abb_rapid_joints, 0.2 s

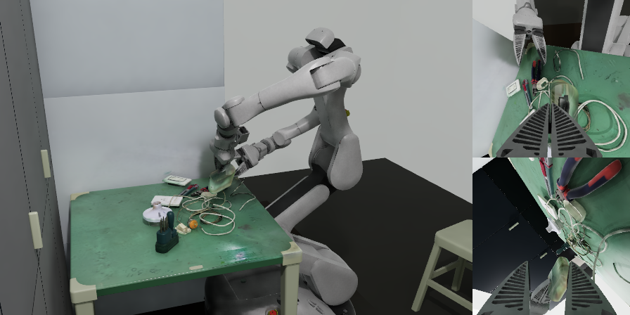R joints -122 -8 11 -113 132 -43 -1, 352 -115 134, 86 51 -9, -37 49 -79, 74. L joints -37 54 129 -99 -4 -39 -34, 437 50 199, -7 -59 -81, -33 78 -54, 2. Camera 955 1693 877, -32 -88 -34, -94 34 0
T_ROB_R: MoveAbsJ [-122.1,-7.7,10.8,-112.7,131.8,-42.9,-1.2], vmax, fine, tool0;
T_ROB_R: g_MoveTo 73.9;
T_ROB_L: MoveAbsJ [-37.4,54.4,129.3,-98.7,-4.3,-39.5,-34.3], vmax, fine, tool0;
T_ROB_L: g_MoveTo 1.9;

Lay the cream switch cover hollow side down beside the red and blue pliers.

T_ROB_R: MoveAbsJ [-125.6,-6.4,13.2,-124.5,121.0,-35.1,-5.8], vmax, fine, tool0;
T_ROB_R: g_MoveTo 71.1;
T_ROB_L: MoveAbsJ [-39.5,50.3,130.1,-92.4,-4.8,-40.5,-41.6], vmax, fine, tool0;
T_ROB_L: g_MoveTo 0.0;
